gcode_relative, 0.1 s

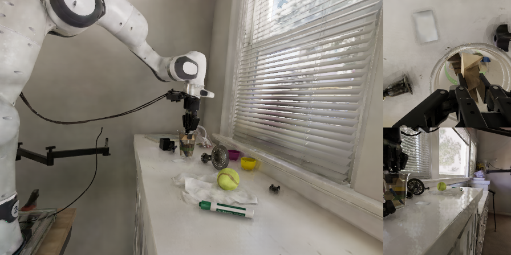R 565 286 93, -2 -1 -100, -12 99 -1, 20. Camera 310 -578 246, 29 95 -13, 96 -28 9

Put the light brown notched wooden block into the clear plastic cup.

G91 G1 X0.1 Y0.1 Z-0.3 A0.0 B0.0 C0.0 S0.1
